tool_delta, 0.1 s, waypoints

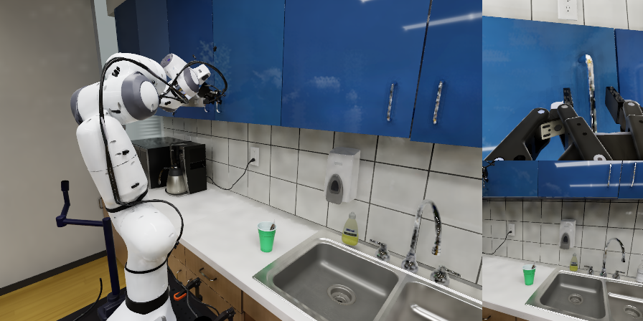R -123 6 1282, 47 45 76, -85 0 53, 40. Camera 675, 0 23 97, 100 0 0

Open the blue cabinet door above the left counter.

R487501508499497500499
